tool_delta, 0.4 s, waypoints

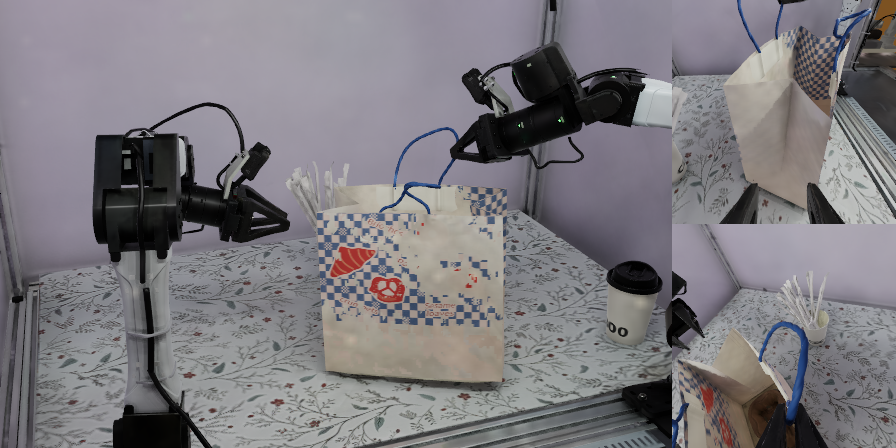R 192 376 1158, -71 47 52, 67 21 72, 5. L -86 471 1106, 95 27 16, 17 -4 -98, 32. Camera 721, 0 40 92, 100 0 0

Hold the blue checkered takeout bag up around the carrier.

R503513505490510507495 L509504495499507499501
